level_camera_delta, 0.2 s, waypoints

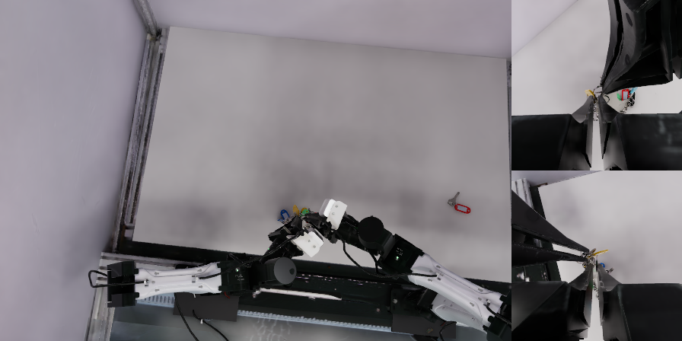R 134 1161 157, -86 30 42, 44 0 90, 1. L 102 1157 147, 57 28 77, 70 31 -64, 3. Camera 1369, 0 97 23, 100 0 0

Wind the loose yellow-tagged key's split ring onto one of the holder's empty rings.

R500500500500500500499 L500500500500500499497
